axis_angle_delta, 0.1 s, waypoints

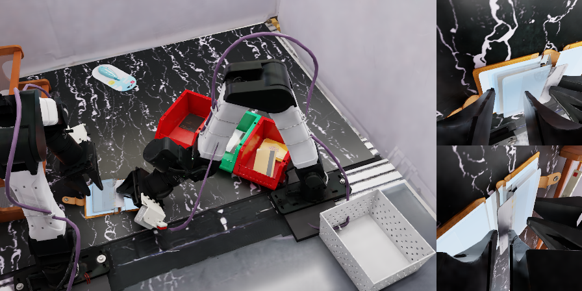R 164 137 23, 12 82 -56, 8 56 83, 13. L 208 204 29, -6 -33 -94, -13 -93 34, 31. Camera -579 169 964, 63 -24 -74, -36 -93 0

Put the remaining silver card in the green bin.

right position: -0.1 0.1 -0.1; rotation: -1.00 0.03 -0.01 0.8; gripper: 1.2
left position: -0.2 -0.4 -1.3; rotation: -0.64 -0.20 0.74 0.4; gripper: 3.0
